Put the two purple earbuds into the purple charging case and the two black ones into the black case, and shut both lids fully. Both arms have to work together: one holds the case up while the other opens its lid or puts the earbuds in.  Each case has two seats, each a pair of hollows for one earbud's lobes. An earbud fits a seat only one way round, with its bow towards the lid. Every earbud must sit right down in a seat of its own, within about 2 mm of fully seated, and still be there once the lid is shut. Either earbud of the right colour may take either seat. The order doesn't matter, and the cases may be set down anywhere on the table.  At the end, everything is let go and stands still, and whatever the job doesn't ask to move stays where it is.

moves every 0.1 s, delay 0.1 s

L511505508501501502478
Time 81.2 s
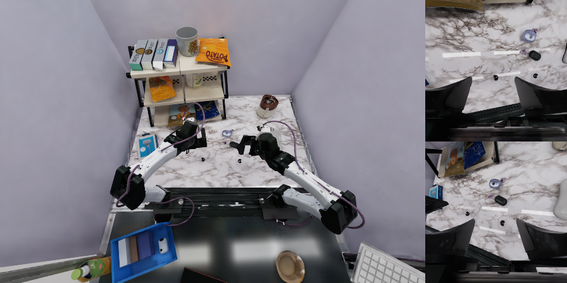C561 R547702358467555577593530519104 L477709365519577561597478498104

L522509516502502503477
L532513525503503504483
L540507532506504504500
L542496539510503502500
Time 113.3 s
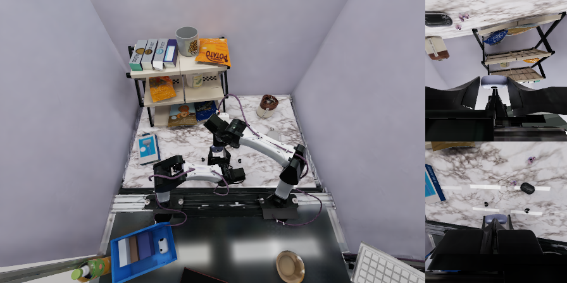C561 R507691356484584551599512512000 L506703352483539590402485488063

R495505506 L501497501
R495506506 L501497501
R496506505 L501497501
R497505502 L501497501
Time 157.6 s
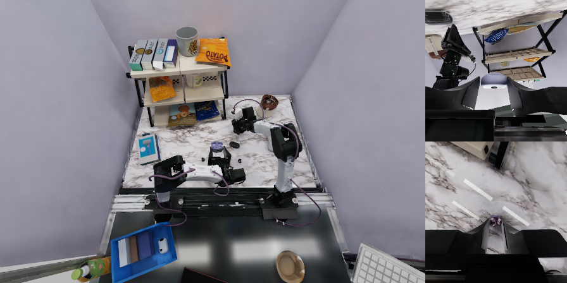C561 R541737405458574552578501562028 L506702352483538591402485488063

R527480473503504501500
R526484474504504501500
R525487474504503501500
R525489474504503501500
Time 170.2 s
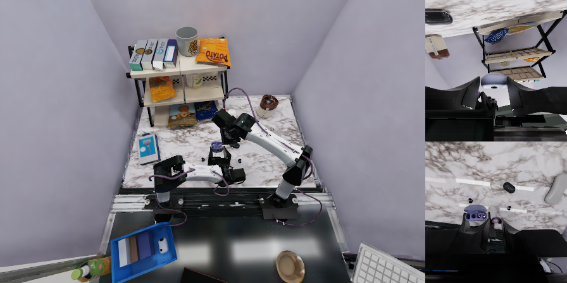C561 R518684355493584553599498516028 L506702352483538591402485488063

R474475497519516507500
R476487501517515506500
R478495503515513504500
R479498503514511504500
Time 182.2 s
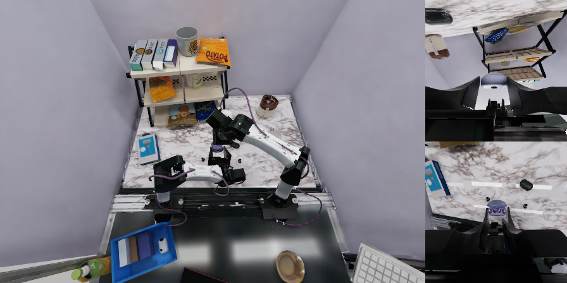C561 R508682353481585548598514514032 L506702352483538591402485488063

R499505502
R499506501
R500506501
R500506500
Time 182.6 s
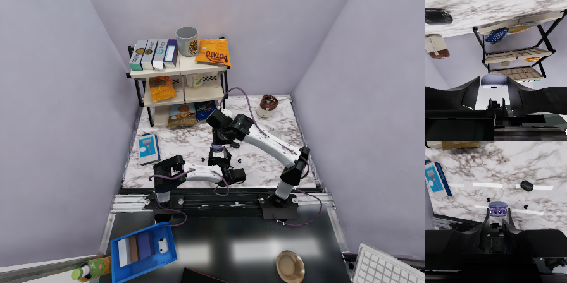C561 R508682353480585549598515514032 L506702352483538591402485488063

R501506500
R501506500
R500505500
R500504500
hold
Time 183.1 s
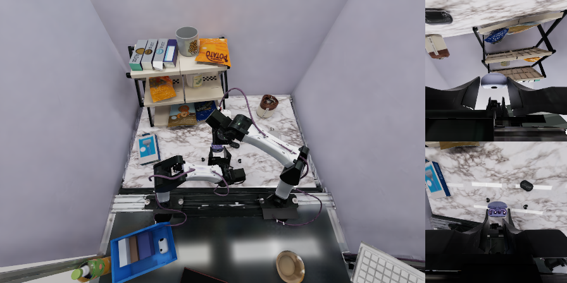C561 R508683353482585548598514513032 L506702352483538591402485488063

hold
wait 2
R500502508497500500495
R499505517493500499495
R497508525489499499492
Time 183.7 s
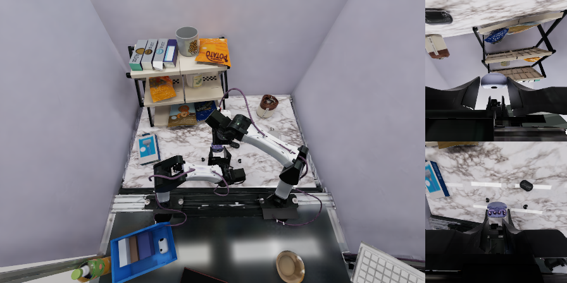C561 R509684355483586548598513512028 L506702352483538591402485488063

R495509526486498500492
R494517521488496500492
R493523515491495500492
R493523504494495501492
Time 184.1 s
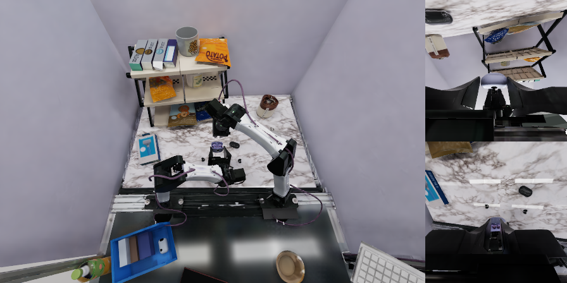C561 R508689366485590541599512508019 L506702352483538591402485488063

R491520497497495502492
R491517491498496503494
R491511488499496504495
R491499485501497505495
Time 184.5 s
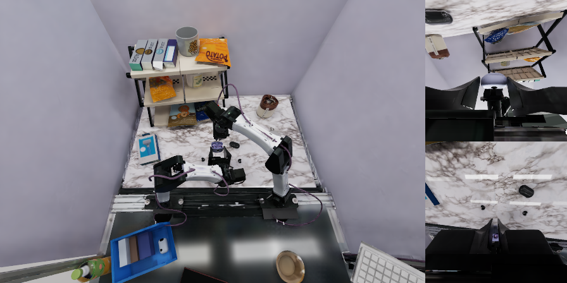C561 R508700367489593536599509509006 L506702352483538591402485488063

R492489483502497506495
R492481480502497507500
R495480476501497506500
R495481474500497505500
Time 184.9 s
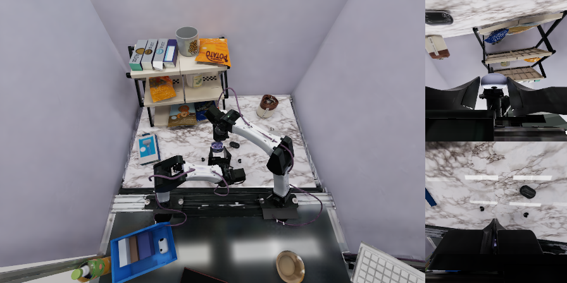C561 R508700366487591539599510510000 L506702352483538591402485489063

R496484474498498504500
R496483476497498503500
R498482479497498503500
R500477482497499503500
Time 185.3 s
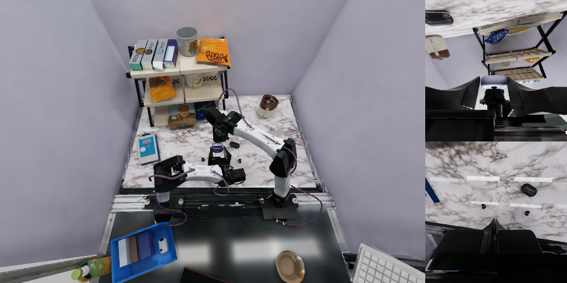C561 R508699362486591538599510511000 L506703352484538591402485489063

R500470486498499504500
R500462484499499505500
R501460481499499505500
R503466476503500504500
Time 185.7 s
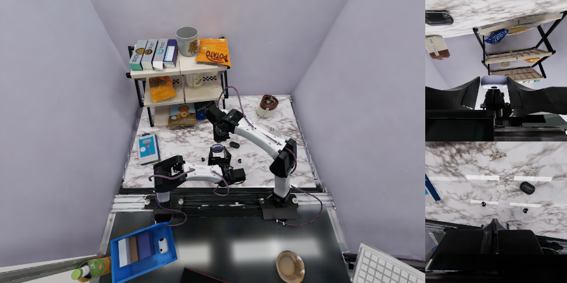C561 R508693362486591539599511511000 L506703352484538591402485489063

R503470472507500504500
R503471471511501505500
R504472474514502505500
R501476486512503506500
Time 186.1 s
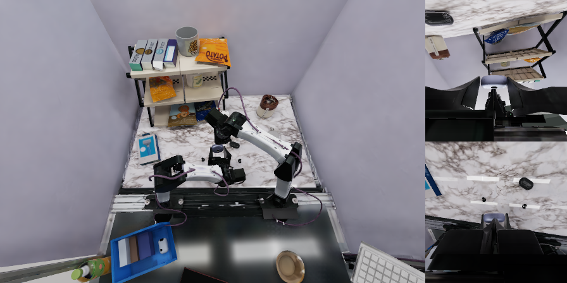C561 R509689354485589544599510513000 L506703352484538591402485489063

R499482495509503505500
R498487500506503505500
R498490499504502504500
R499491497502501504500
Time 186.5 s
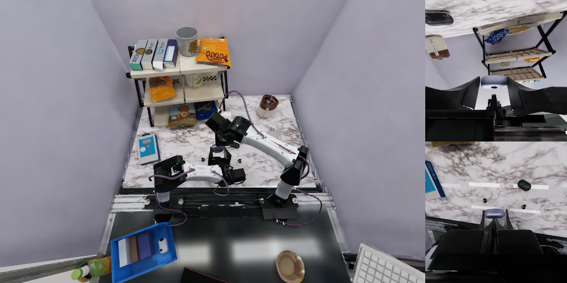C561 R510687353485586549599510512000 L506702352483538591402485489063

R498489496502501504500
R498489496502500504500
R499491496501500503500
R499494498
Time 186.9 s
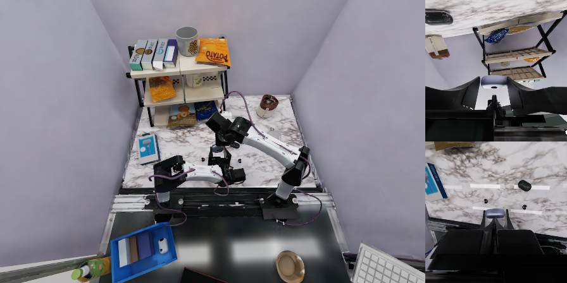C561 R509684353483584551598513512000 L506702352483538591402485488063

hold
hold
R499502500
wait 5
L491505502497499497490
L482511504494498494490
R500502500 L469518507490496490490
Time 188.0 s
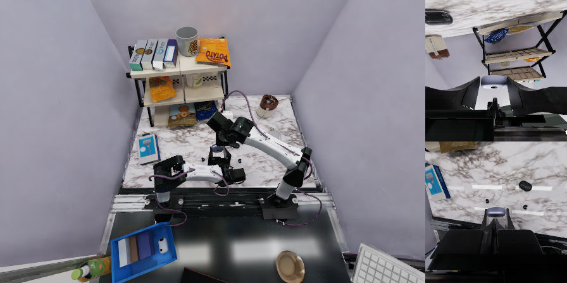C561 R509683353482584552598515511000 L505703353483538591402486487063

R500503500 L463523508485495486490
R500503500 L473520505486497487490
R500503500 L477524505484497486490
L478528504483498485490
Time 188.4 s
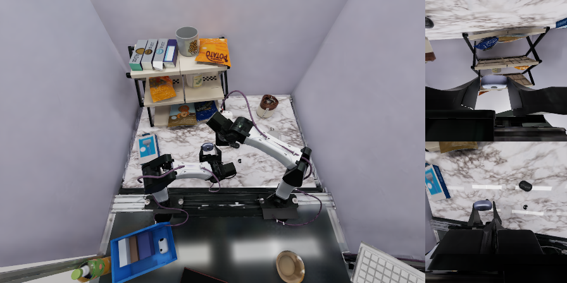C561 R509684353482584551598514511000 L492706356480547586402494480063

L478530504483499487490
L474530505482498486490
L476529506482498484490
L482528504483499485490
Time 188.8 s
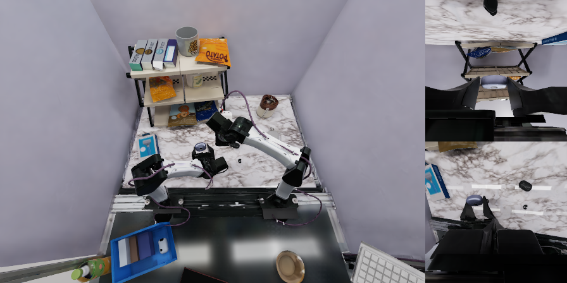C561 R509684353482584551598514511000 L481713359480559578404502473063

L481529507482499484490
L483531508481499483490
L489527507483500484490
L492527511481498484490
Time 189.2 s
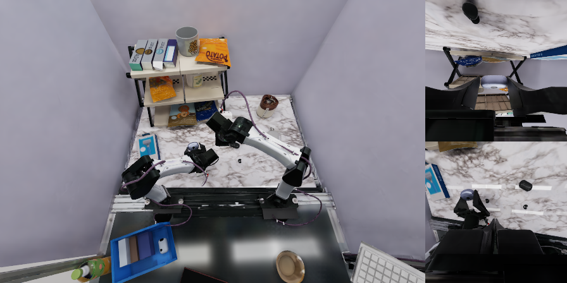C561 R509684353482584551598514511000 L470719363480571567408509463063

L498527515480497483490
L504528521477494483490
L510526528477491484490
L523524528476491486490
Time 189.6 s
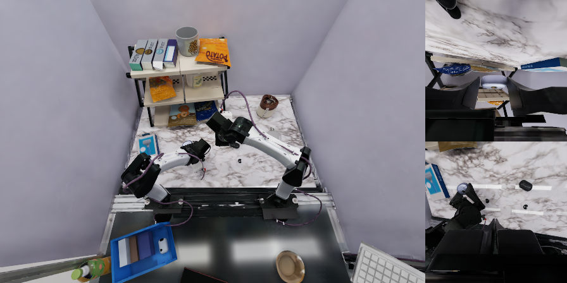C561 R509684353482584551598514512000 L464725370480583553414511451063

L528524525476489487490
L529524520475486488490
L527524514475484489490
L520520503479488491490
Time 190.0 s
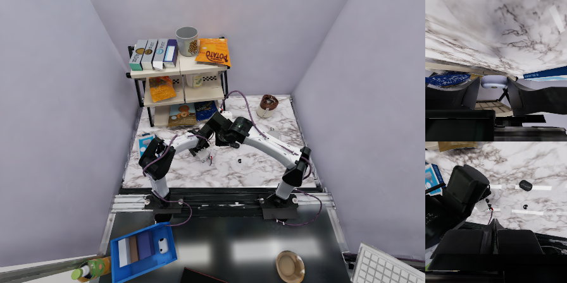C561 R509684353482584551598514512000 L471729382481592535422507438063

L516520497480488492490
L514519493481489493490
L513517494483491494490
L511519493487494494490
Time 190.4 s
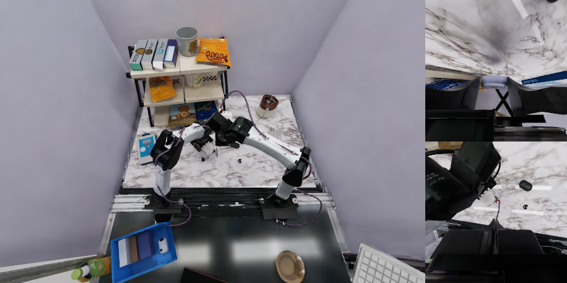C561 R509684353482584551598514512000 L475733386480595523429502429063

L507519488490497495490
L507518488492498495490
L508516490493499494490
L508519490493499494490
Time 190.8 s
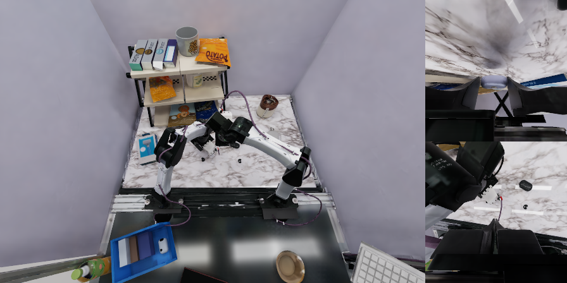C561 R509684353482584551598514512000 L474735385479596519431500428063

L508520490494500494490
L507522490494500495490
L507524490493500495490
L507522491493500495490
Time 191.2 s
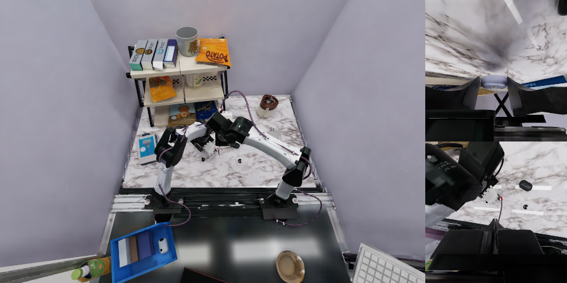C561 R509684353482584551598514512000 L474737385479596519431499428063

L508518491494500495490
L507515491494500495490
L507513490494500495490
L507514490494500495490
